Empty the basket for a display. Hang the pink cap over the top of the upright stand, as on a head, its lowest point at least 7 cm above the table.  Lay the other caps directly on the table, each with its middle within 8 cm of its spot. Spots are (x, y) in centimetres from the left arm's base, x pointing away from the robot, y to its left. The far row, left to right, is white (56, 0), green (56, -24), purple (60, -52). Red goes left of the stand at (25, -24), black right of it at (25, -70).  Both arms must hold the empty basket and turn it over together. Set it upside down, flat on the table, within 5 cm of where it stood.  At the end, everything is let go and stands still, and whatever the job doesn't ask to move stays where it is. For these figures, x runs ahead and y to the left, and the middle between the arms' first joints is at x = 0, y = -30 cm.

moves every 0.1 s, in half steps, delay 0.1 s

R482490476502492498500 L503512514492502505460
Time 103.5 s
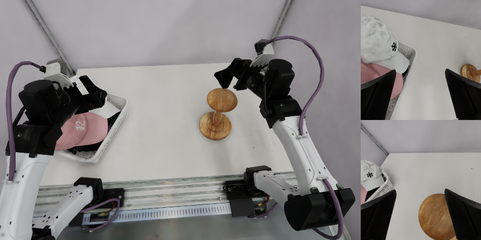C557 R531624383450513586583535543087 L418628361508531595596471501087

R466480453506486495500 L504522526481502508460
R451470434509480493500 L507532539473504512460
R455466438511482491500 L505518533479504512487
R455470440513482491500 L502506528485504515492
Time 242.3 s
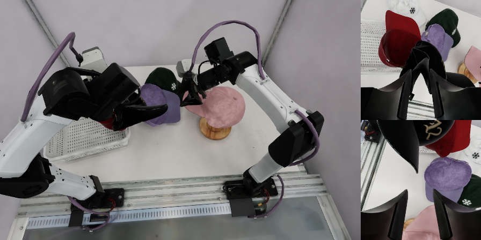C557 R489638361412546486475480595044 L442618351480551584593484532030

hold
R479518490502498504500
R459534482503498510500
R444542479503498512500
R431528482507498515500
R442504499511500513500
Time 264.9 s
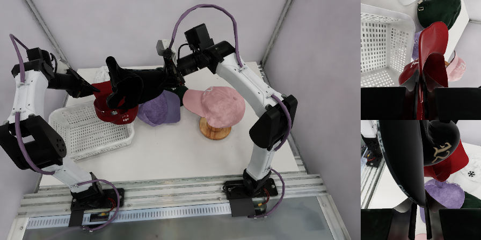C557 R470629369408534480475489596010 L408652386543571555558431543004

R494468503513494515490 L502518502
R494468503513494515490 L500518502
R494468503515492515490 L500516502
R494466503515492515490 L498514502
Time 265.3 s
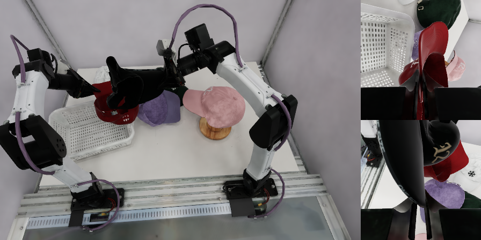C557 R471629369408534480476490596010 L408652386544571555558431543004

R492466503515492515490 L498514502
R492466503513494515490 L498514502
R492466503513494515490 L498514502
R492466503515492515490 L498512502
R492466503515492515490 L496508502
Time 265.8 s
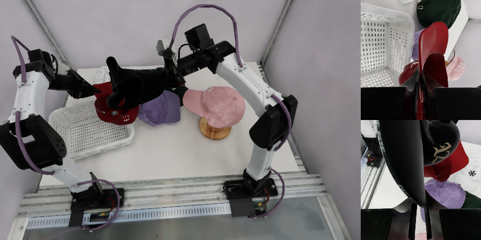C557 R471629369408534480476490596010 L408653386545571555557430543004

R492464503515492515490 L496506502
R492462503517492515490 L496504502
R492462503517492515490 L496502502
R492462503517492517490 L496502502
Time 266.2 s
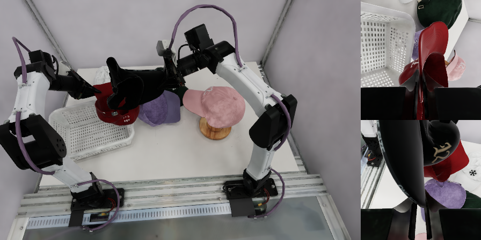C557 R471630369408535480476491597010 L408654386545571554557430543004

R492460503517492517490 L496500502
R492460503517492517490 L496500502
R492460503517492517490 L496500502
R492460503517492517490 L496500502
R492460503517494517490 L496500502
R492462503515494515490 L496500502
R492462503515494515490 L496500502
R487456513514492519490 L503502494502502502496
R480450522514490521490 L507504485502504500496
R475444530514490523490 L512506479502504496496
R473438534516490525490 L518506471501506494496
R471432534520490528490 L523498466501506494496
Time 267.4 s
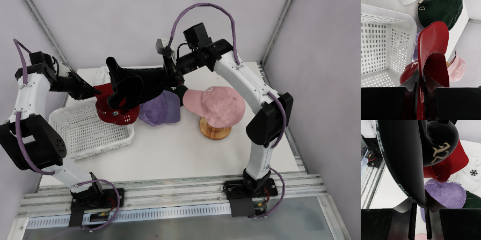C557 R470630371408534479475493597010 L408656386545570555557430543004

R469424533524490528490 L529494464501508494496
R473430530524492526490 L529490466501508494496
R475434532526494524490 L529492464497508492496
R478446526522496520491 L523496470495504492496
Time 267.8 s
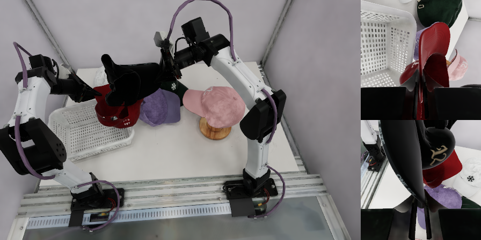C557 R467626374407529476473493596009 L409655384546569557558429540004

R476454526523496518491 L525500468491504489496
R479466516513494513492 L518498473493500491496
R479472508509494509492 L512496479493496493496
R481470506507494509492 L510496481493496493496
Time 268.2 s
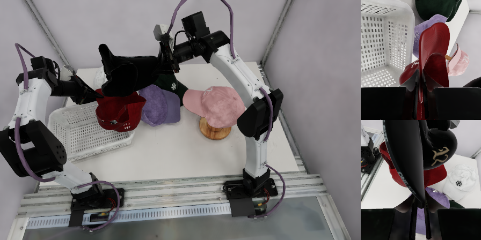C557 R465622379406526479474484595009 L411656381549568554559428538004

R486474499505494506492 L510496483493494493496
R491480491502494504492 L507498485493494493496
R493486485500494504492 L507498489493494493496
R495488484500494504492 L505496490495494494496
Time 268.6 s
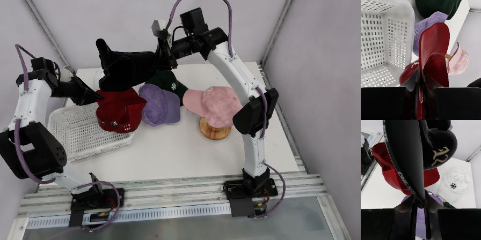C557 R463619382405525480475480595009 L412656379549568554559428537004

R495490484500494504492 L505496492495494494496
R495490484500494504492 L505496492495494494496
R495490484500494504492 L505496492495494494496
R495490484500494504492 L505496492495494494496
R495490484500494504492 L503496492495494494496
R495490484500494504492 L503496492495494494496
R495490486500494504492 L503496492494494496496
R497490488500494504492 L503496492494494496496
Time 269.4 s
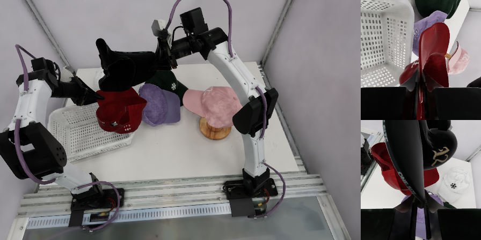C557 R463620382405525480475481595009 L413656379550568553558428537004

R499488488502494504492 L503496492494492496496
R499488488502494504492 L503496492494492496496
R499488488502494504492 L503496492494492496496
R499488488502494504492 L503496494492492495496
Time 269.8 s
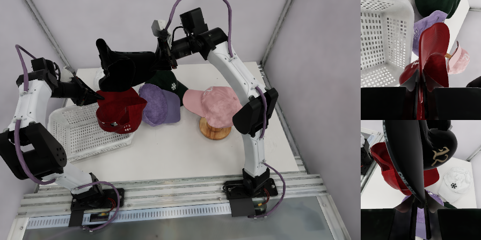C557 R463620382405525480475481595009 L413655379550568554558428537004

R499488488502494504492 L503498494493492493496
R499488488502494504492 L500498496492494495496
R499488490 L500498496492492495496
R499490492 L500498496492494495496
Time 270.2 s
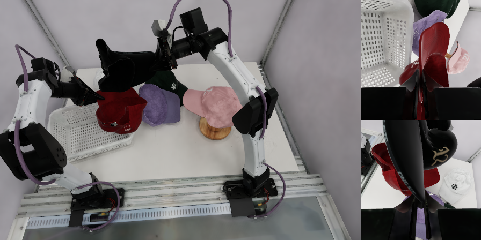C557 R463619381405524478474481595009 L413655379550568554559428537004

R499490494 L500498496494494496496
R499492494 L500498496494492496496
R498492496 L500498498494492496496
R498492496 L500498498494492496496
R498492496 L500498498494494496496
R498492496 L500498498494494496496
R529500494506510495492 L500498498494492496496
R557508495511520489492 L500498498494492496496
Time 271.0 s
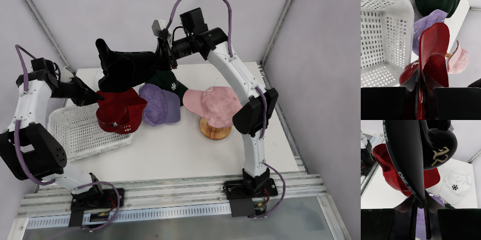C557 R463619381405524478473481594009 L413655378550568553558428537004

R569512494513526487492 L500498498494494496496
R583506497519532486492 L515484491498502500496
R590510506523536484492 L529472484504512504496
R585524511522536482492 L540460481505518506496
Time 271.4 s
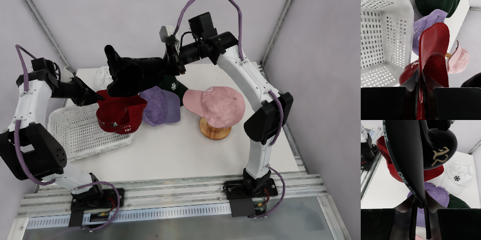C557 R472621377406529485479481596009 L414655378551568552559428537004

R591532520522538478492 L542448477511522511496
R592530526524538478492 L540438477515524513496
R590528528522538478492 L534442477515522513496
R596520528522538478492 L535446471515524513496
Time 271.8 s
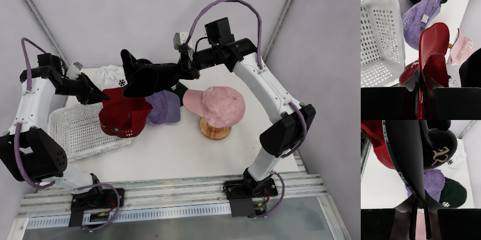C557 R485624376407537502491474596009 L421650375555568549566429524004

R600510531522540478492 L535450469515524513496
R596510530518538477492 L531454469513522513496
R600506531516538477492 L531456467515522513496
R600504529514538477492 L529458466517522513496
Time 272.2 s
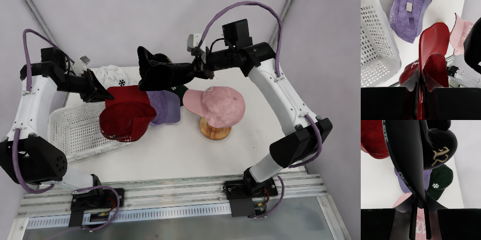C557 R499622379412542522506463593009 L429644370559567545573432506004

R600504529512538477492 L527464466515522513496
R604500523512538477492 L527468464517524513496
R605494517512538475492 L525470466517524513496
R603492513512536475492 L523476466517522513496
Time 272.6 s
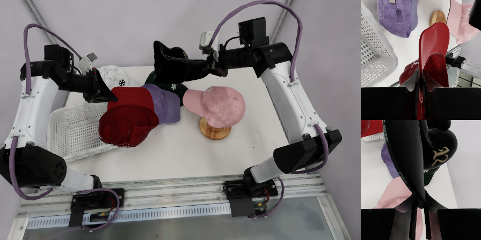C557 R512621383420546538517456588009 L434640365562566541576435490004

R606486507514538475492 L523480464517522513496
R608478501516538475492 L523482466519522514496
R606476499516538475492 L519488465519522514496
R609474493516538475492 L517498467517522513496
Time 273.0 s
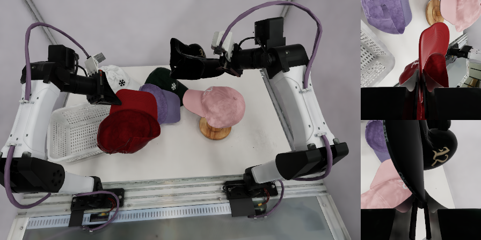C557 R524619383430550550525451583009 L439637359565565539575440474004

R609476489514538473492 L515508467515522515496
R605480487512538473492 L515516467513520515496
R606484481510538473492 L515522467513520515496
R606486477510538473492 L513524467515520515496
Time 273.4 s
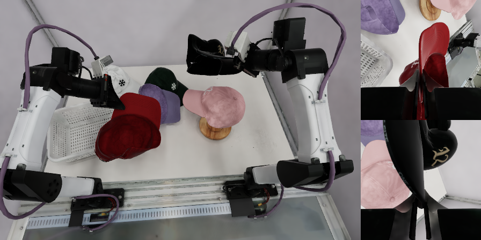C557 R537615380443552564532443575009 L444637353568564535572446457004

R605488475508538473492 L508524473515520513496
R607494473508540473492 L508522477519520514496
R607500471508540473492 L508522481521520514496
R603504473506538472492 L510522483519520514496
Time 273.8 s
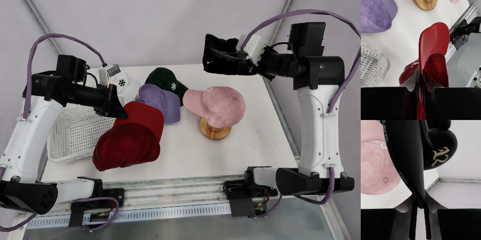C557 R550612376458553574537435567009 L447639346571564530567452443004

R601524472504538472492 L502516496515510511496
R601542474502538472492 L495512510509502509496
R600552480500538474492 L490510519505494506496
R597552488504538474492 L490510519503492506496
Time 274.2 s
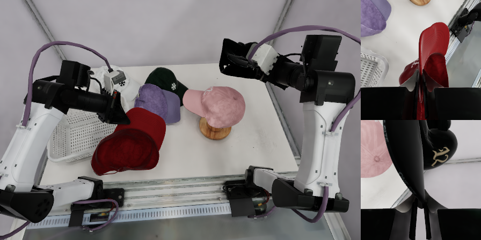C557 R563615369475554580540430559009 L449640342572564527562458434004

R593550498510534475492 L490510519501492506496
R590558502512532475492 L490508517501492506496
R574538506512526479492 L490508517501492506496
R567536512512524479492 L490508517501492506496
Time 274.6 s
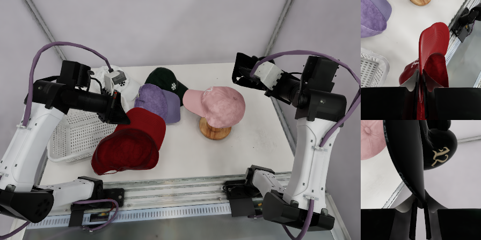C557 R573626365491555583543427554009 L449640342572564527562459433004

R563540515514522481492 L490508517499492506496
R569564512512524481492 L490506517499490506496
R561552511509522485492 L490508517499490506496
R559544511511520483492 L492506517499492506496
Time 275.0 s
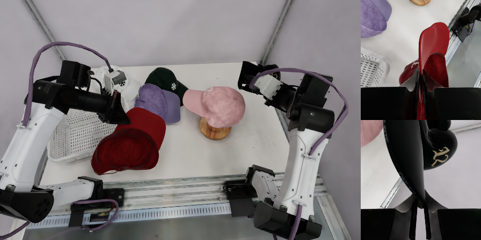C557 R579636364499554584543424549009 L449641342572564527561459433004

R555542511514518481492 L490506517499490506496
R560562507514520481492 L490506517499490506496
R554552507509518485492 L490506517499490506496
R552546504511518485492 L490506517499490506496
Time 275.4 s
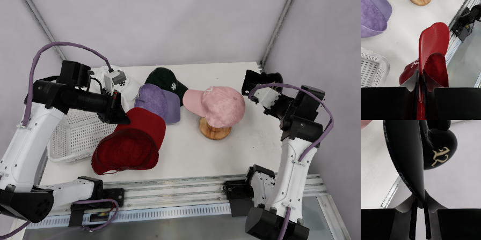C557 R584646363505552585542421545009 L449641342572564527562459433004

R552544504513518483492 L490506517499490506496
R554566501511518483492 L493506515500492504496
R546554500507516487492 L495504514500494502496
R544548500509516485492 L499502510
